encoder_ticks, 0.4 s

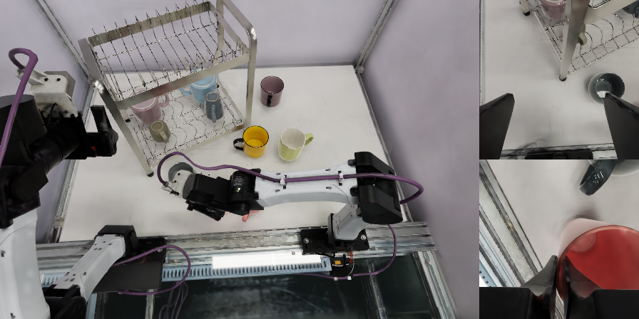R joints 80 94 68 -33 10 9, 91 68 118, 27 49 -83, 92 -40 7, 6. L joints -4 48 86 -71 0 0, 188 295 367, 85 -5 -53, -6 -100 0, 89. Camera -155 -4 857, 47 -3 -88, -6 -100 0
2961,3114,2826,1673,2161,2151,6,2003,2597,3031,1244,2049,2046,89

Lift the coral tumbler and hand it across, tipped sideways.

2961,3105,2875,1591,2159,2160,0,2003,2597,3031,1244,2049,2046,90
